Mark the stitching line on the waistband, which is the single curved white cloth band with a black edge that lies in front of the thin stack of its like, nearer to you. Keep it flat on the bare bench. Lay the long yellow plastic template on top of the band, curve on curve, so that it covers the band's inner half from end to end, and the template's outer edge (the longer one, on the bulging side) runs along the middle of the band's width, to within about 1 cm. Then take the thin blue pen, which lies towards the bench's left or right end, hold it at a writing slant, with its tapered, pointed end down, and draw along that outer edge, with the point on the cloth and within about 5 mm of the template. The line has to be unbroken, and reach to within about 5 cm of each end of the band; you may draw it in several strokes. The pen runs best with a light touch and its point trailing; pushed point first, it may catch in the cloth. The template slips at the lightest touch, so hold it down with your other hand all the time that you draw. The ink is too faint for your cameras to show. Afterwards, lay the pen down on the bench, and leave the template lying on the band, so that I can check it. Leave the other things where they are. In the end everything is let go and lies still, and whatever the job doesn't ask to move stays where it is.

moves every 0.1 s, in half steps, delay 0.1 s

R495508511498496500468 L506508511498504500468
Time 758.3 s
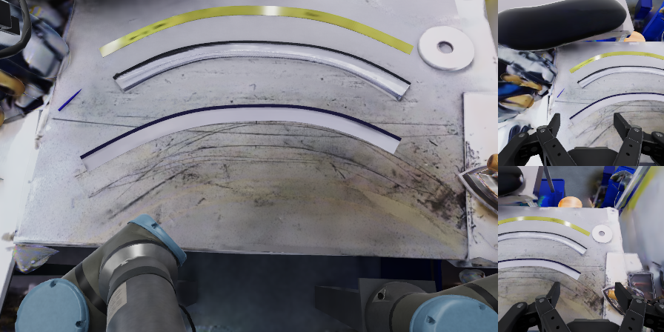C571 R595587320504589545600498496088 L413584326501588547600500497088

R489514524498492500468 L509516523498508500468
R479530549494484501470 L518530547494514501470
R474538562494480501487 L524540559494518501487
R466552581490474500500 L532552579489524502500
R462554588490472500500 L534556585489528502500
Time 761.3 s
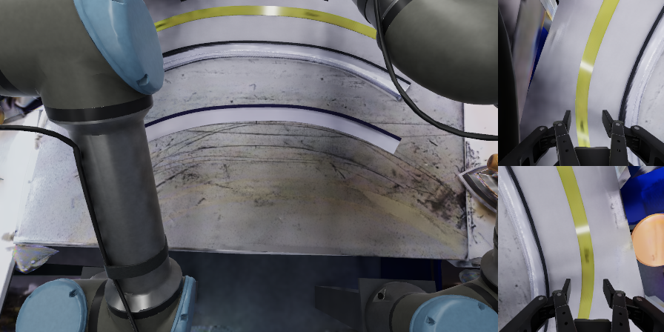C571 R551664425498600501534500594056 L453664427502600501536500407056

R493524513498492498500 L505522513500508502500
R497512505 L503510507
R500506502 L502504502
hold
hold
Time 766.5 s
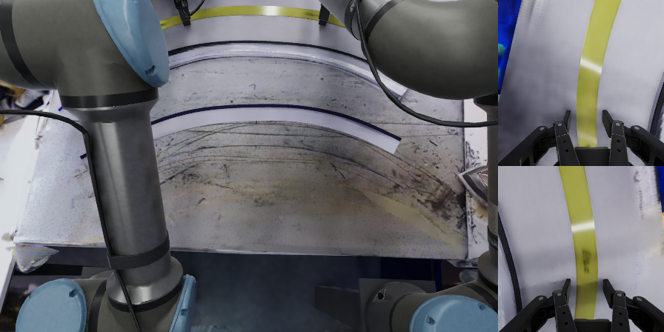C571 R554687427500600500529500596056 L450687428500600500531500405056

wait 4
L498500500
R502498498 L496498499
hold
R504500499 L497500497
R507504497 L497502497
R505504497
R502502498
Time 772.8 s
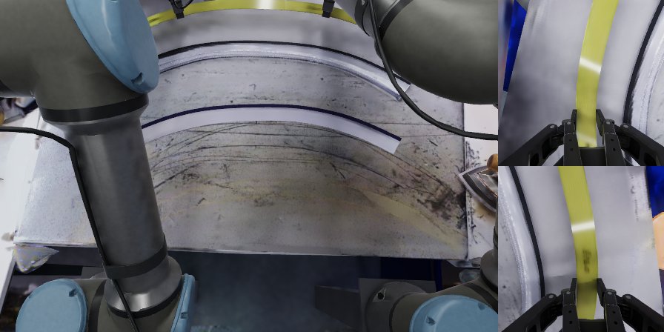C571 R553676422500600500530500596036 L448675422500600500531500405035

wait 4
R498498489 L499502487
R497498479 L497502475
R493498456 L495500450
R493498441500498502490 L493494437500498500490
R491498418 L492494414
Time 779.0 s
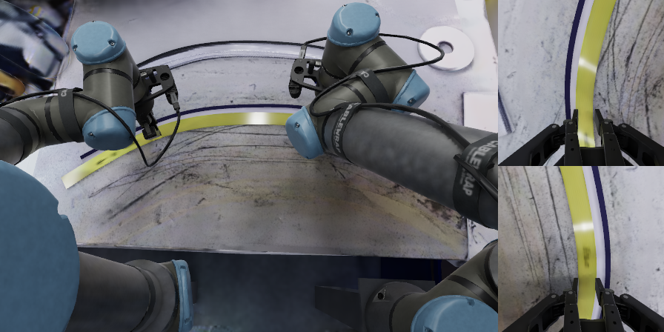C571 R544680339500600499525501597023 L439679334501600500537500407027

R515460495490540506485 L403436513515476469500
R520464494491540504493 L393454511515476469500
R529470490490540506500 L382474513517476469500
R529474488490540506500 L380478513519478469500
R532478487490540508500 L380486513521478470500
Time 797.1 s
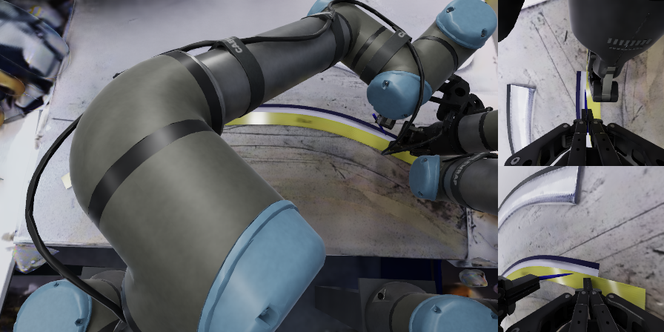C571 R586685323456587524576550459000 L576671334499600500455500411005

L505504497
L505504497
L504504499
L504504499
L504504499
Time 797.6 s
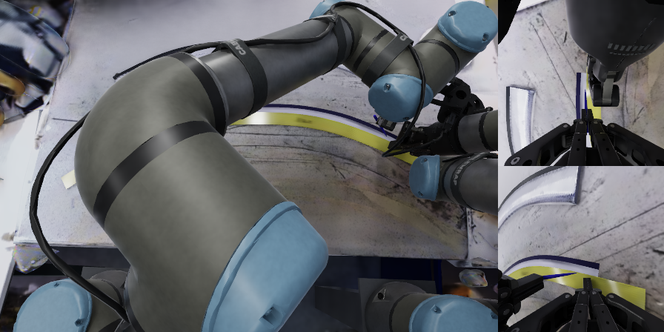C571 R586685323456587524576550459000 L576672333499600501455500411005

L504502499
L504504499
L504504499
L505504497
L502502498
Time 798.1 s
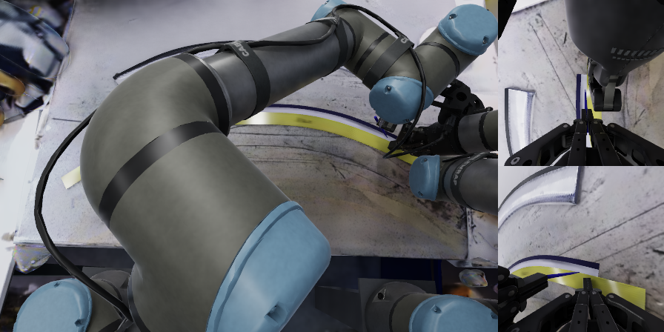C571 R586685323456587524576550459000 L577673333499600501455500411005

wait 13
L498508502
L495516503
L493514505
L490506506
L482502508500500502495
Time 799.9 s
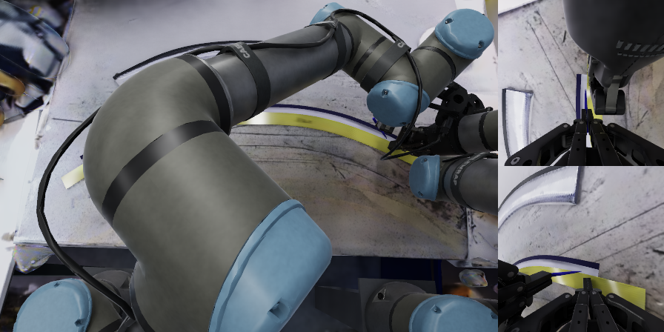C571 R586685323456587524576550459000 L577675333499600501454500411005

L473500512501500504495
L474496515
L474496515502498502495
L472496514502496502495
L468496515502496502495
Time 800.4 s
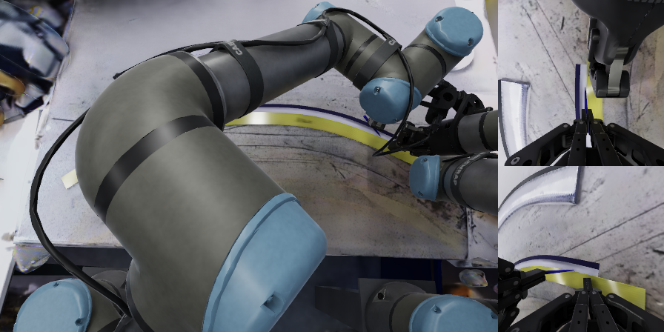C571 R586685323456587524576550459000 L572676336496600501455500411005

L468494515503496503495
L475494513
L475494513502496502495
L475494513502494502495
L468496515502494502495
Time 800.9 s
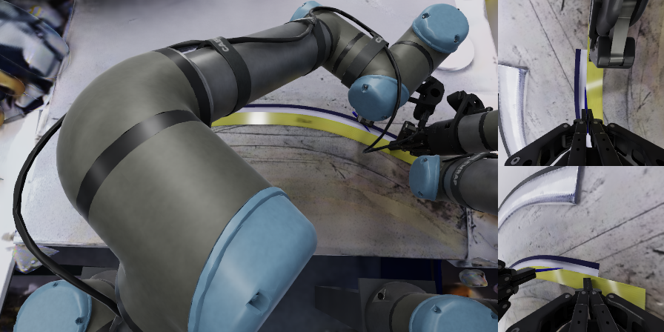C571 R586685323456587524576550459000 L565676338494600503457500410005

L468496513502494502495
L473496512
L473494510502496502495
L471494512502496502495
L468494513503494503495
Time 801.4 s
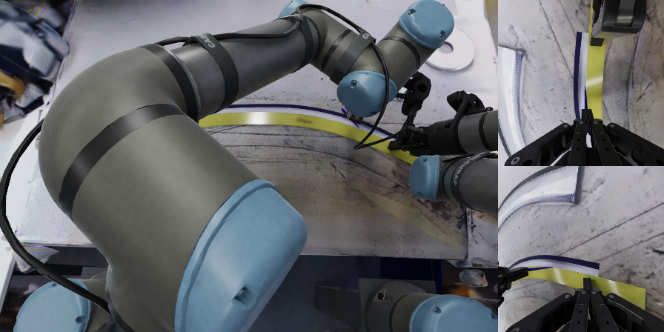C571 R586685323456587524576550459000 L559676341492600503460499408005

L468496515502494502495
L473496512
L473496512502496502495
L471496510502494502495
L469494512503492503495
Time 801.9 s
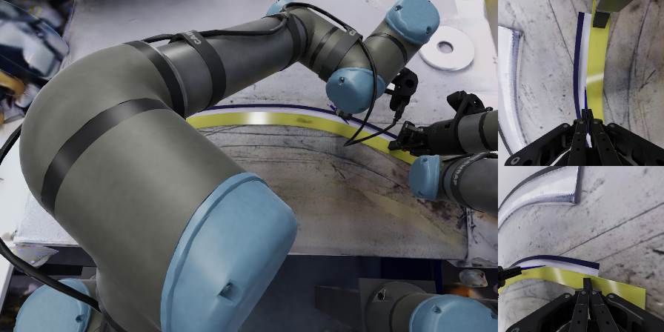C571 R586685323456587524576550459000 L552676343490599504463500407005

L467494511502494502495
L473494510502496502495
L473496510502494502495
L472496508502492502495
L465496509502492502495
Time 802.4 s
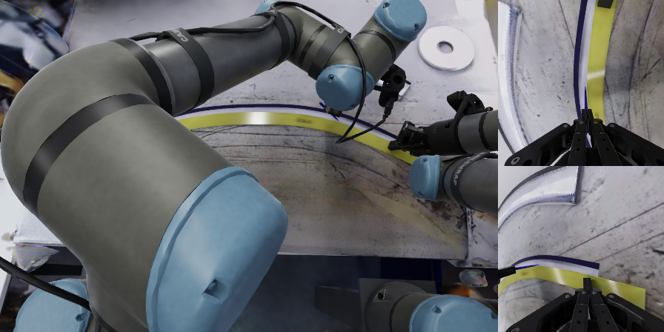C571 R586685323456587524576550459000 L546675345487599504468500405005

L467496511502492502495
L472496508502494502495
L472496508502492502495
L470496508502492502495
L467496509502492502495
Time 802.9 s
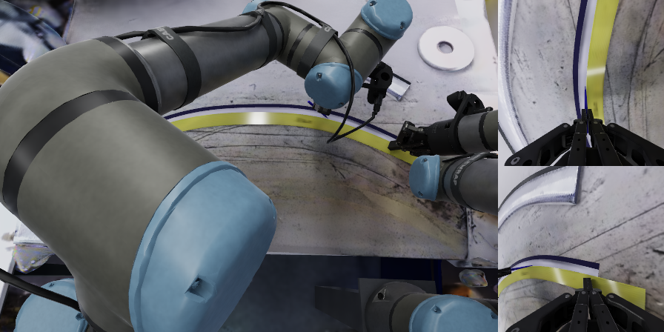C571 R586685323456587524576550459000 L539676347485599504473500404005

L468496507502492502495
L472494506502494502495
L472494506502492502495
L470496506502494502495
L466496507500492502495
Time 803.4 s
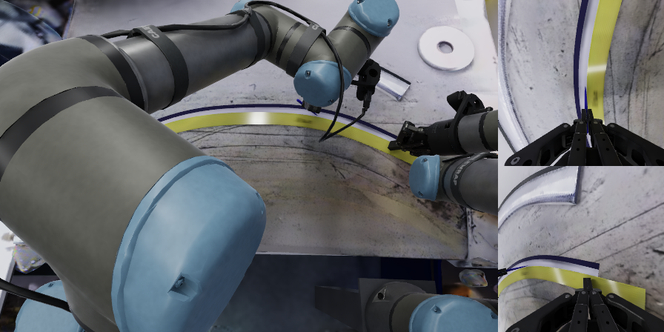C571 R586685323456587524576550459000 L533675348482598504478500402005

L466496507500492502495
L470496506500494502495
L471496504502494502495
L469496503502494502495
L466496505502492502495
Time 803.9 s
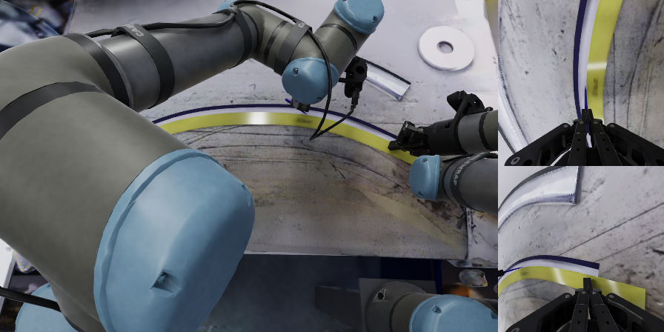C571 R586685323456587524576550459000 L526676349480598503483499401005

L466496505502492502495
L472496506502494502495
L471496504502494502495
L471496504502494502495
L465496502502492502496
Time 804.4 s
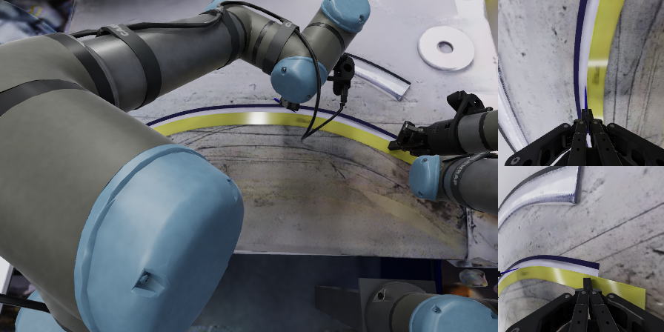C571 R586685323456587524576550459000 L519676349478597502488500401005

L466496505500492500496
L471496504
L471496502500496500496
L471496502502496502496
L467496503501494504496
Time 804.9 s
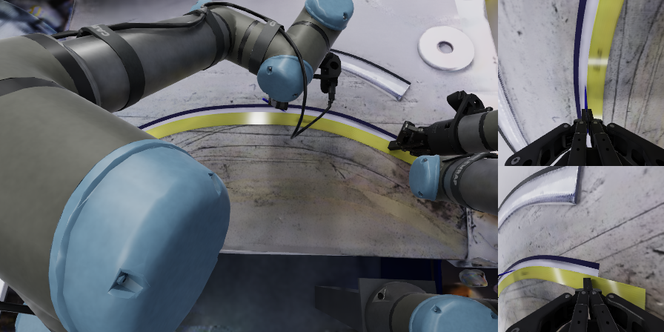C571 R586685323456587524576550459000 L512676349477597501492499400004

L467496503502494502496
L469496501
L469496501502496502496
L471496502
L467498501501496504496
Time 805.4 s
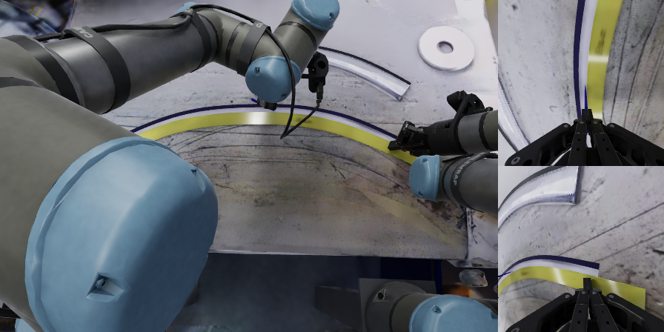C571 R586685323456587524576550459000 L505675350475597501495500400004

L465498500
L471496502500496502496
L471496502
L471496502500496502497
L465496502
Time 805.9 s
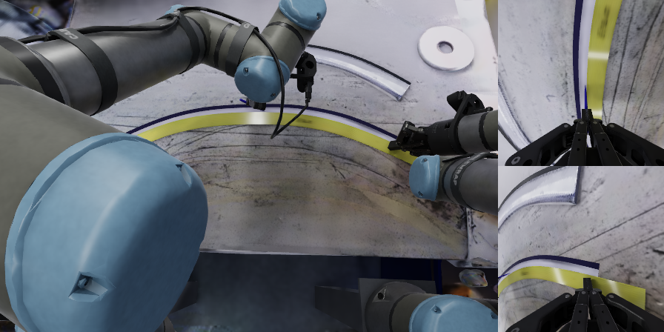C571 R586685323456587524576550459000 L498676350473596500498499400004

L465496500502496502497
L471496502
L471496500502496502497
L471496502
L465496500501496504497
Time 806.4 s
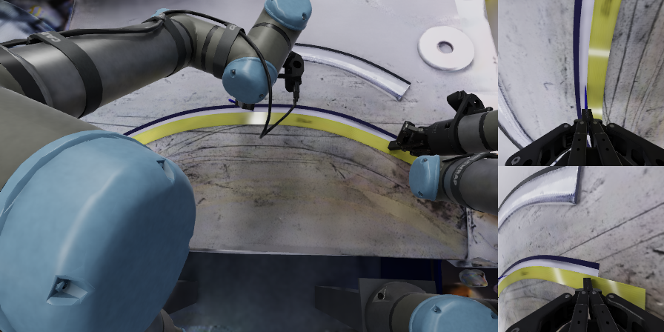C571 R586685323456587524576550459000 L491676349471596500500500400004

L467496501
L471498500
L471498500500498502497
L469496501
L465496500500496502497
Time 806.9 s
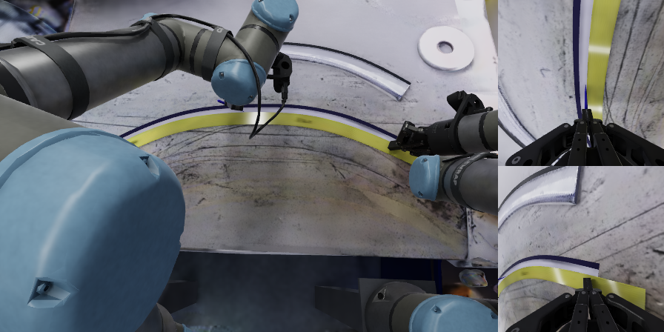C571 R586685323456587524576550459000 L484676349469595499502500400003

L466496499502496502497
L471498500
L471496500502496502497
L469498499
L466496499499496504497
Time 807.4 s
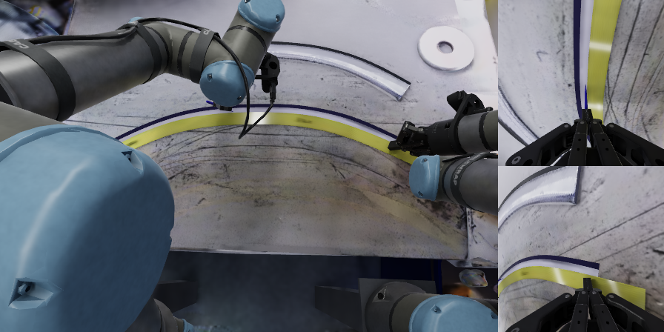C571 R586685323456587524576550459000 L477676349467594499504500400003

L466498497
L470496497499496504497
L470496497502496502497
L469496499502494502497
L466498497502494502497
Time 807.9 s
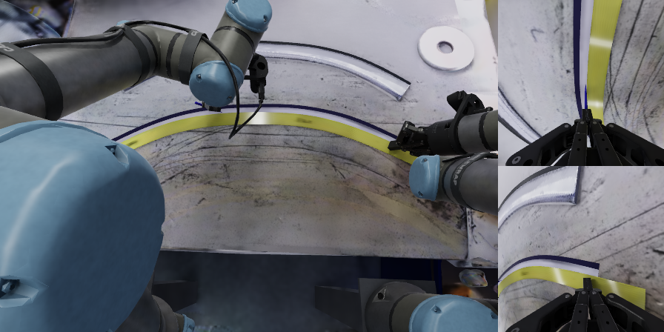C571 R586685323456587524576550459000 L470676348465594497507500400003

L466498497500492502497
L472498498500494502497
L472496498500494502498
L470496495502494502498
L465496492502492502498
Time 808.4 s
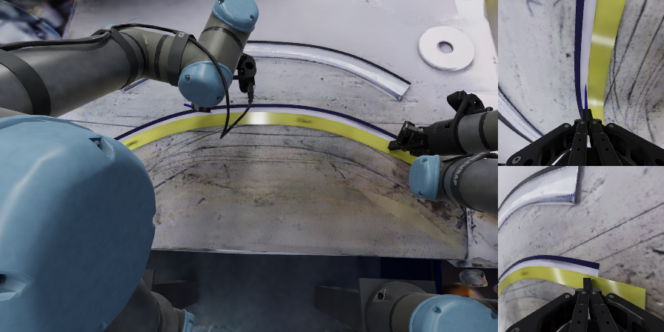C571 R586685323456587524576550459000 L463676347463593495511500401002

L466498495502492502498
L470498495500494502498
L472498496500494502500
L471496494500494502500
L467496493500492502500
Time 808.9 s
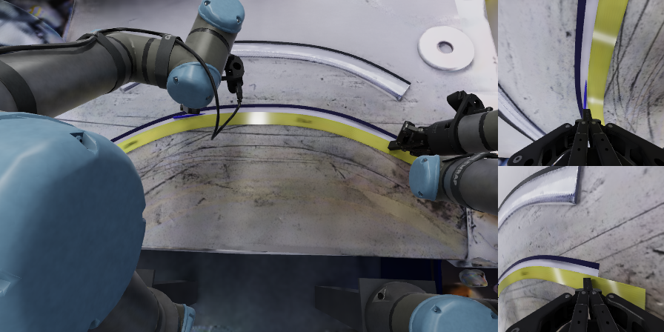C571 R586685323456587524576550459000 L457676346462592493516500401000

L500500500500500500500
L500500500500500500500
L506500501
L492498500
hold
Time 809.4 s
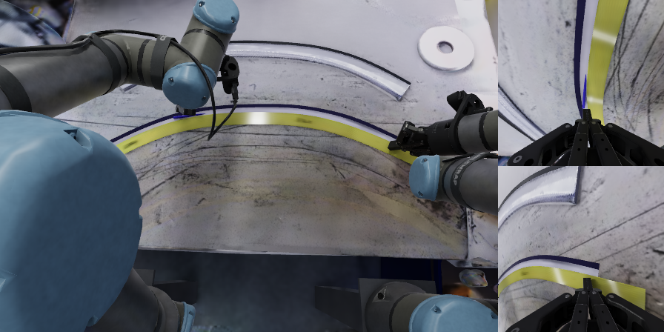C571 R586685323456587524576550459000 L455676345462592493518499402000

hold
L498506502503502486517
L496516501506502475517
L496518501506502473515
L496516501504502474500
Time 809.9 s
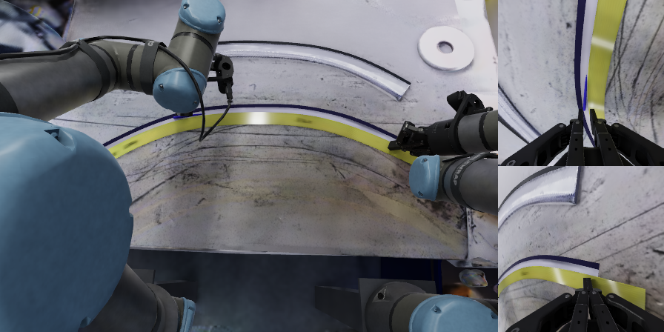C571 R586685323456587524576550459000 L454677345470595495517500401016

L496514501503504476500
L496516499504504474500
L498512500504502482500
L498510500503502484500
L498510502503502484500
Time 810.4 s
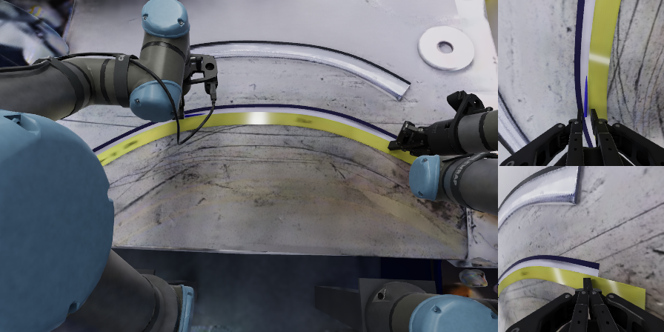C571 R586685323456587524576550459000 L453681346487599498515500401017

L498512502502502482500
L498512502502502482500
L498510500501502484500
L500508500502502490500
L502506500
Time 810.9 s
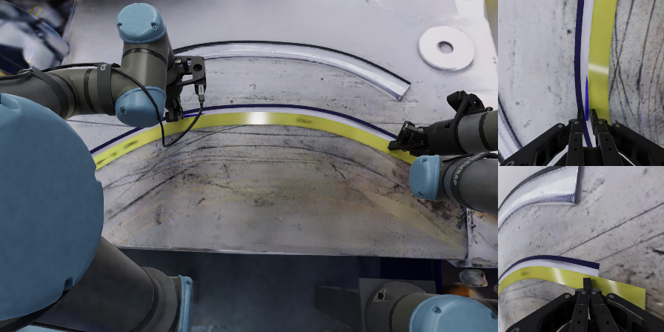C571 R586685323456587524576550459000 L452683346500600500513500401017

L504506501
L504510499
L504510499
L504508499
L505506497
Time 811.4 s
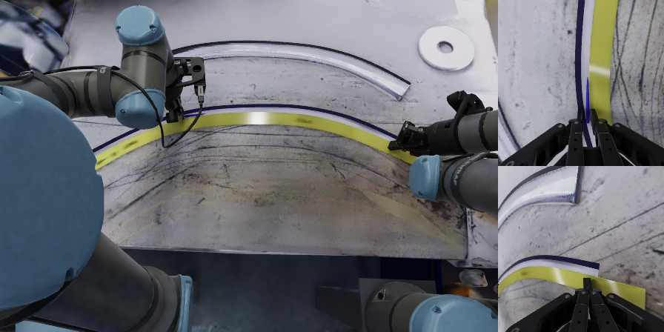C571 R586685323456587524576550459000 L453684346500600501513501401017

L503506497
L504504499
L504504499
L506502499
L506502501
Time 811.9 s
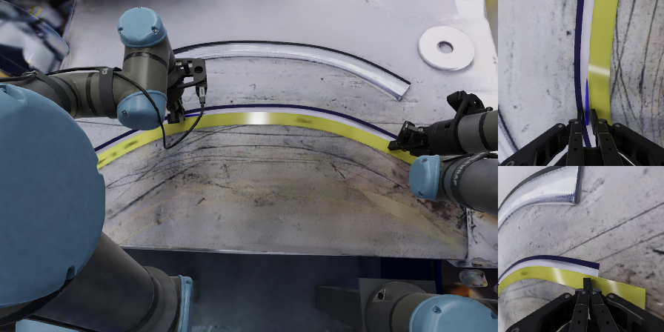C571 R586685323456587524576550459000 L453685346500600501513501401017

L506502501
L506502501
L508502500
L506502501
L504500501
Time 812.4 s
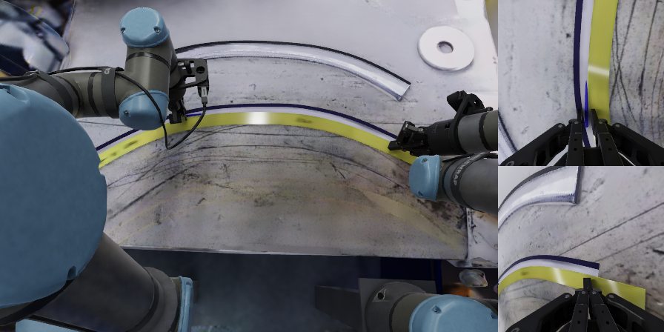C571 R586685323456587524576550459000 L455685346500600501513501401017

hold
hold
hold
hold
hold
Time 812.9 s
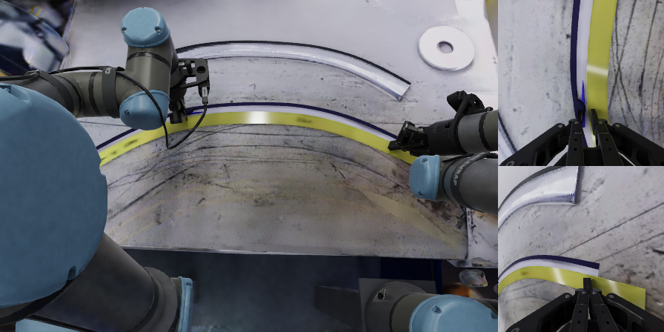C571 R586685323456587524576550459000 L455685346500600500513500401017

hold
hold
hold
hold
hold
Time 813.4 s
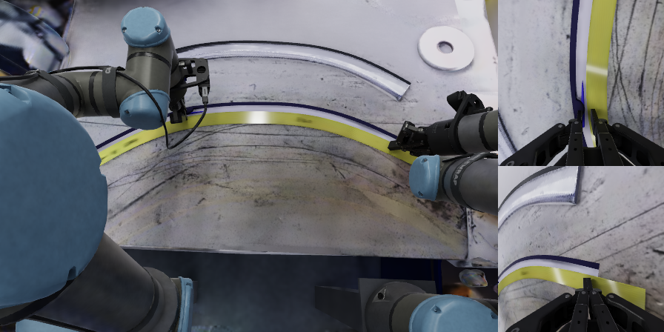C571 R586685323456587524576550459000 L455685346500600501513500401017

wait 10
L500496500
L500490500
L500490498
L500492498
L501496496
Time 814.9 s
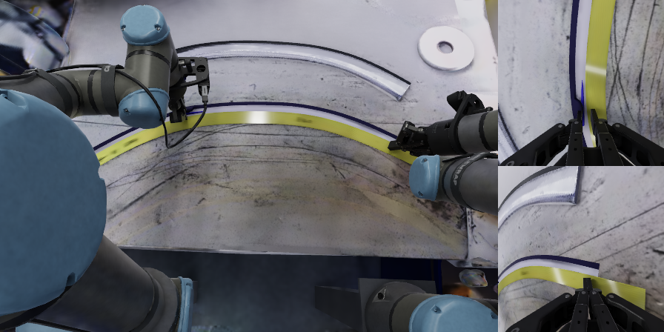C571 R586685323456587524576550459000 L455684346500600500513500401017

L501498494
L501498494500500500509
L501500494500500500509
L501498494500500500509
L501500494500500500505
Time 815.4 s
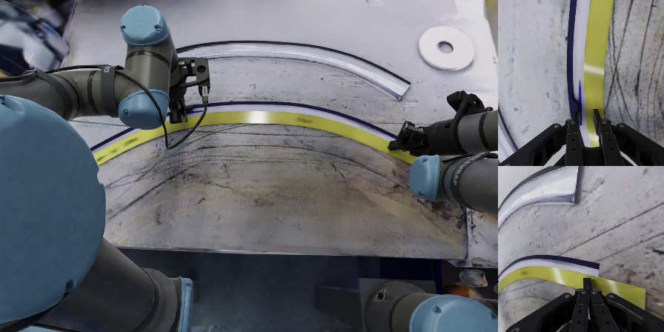C571 R586685323456587524576550459000 L455684345500600500513500401026

L501498494500500500505
L501500496500500500505
hold
hold
hold
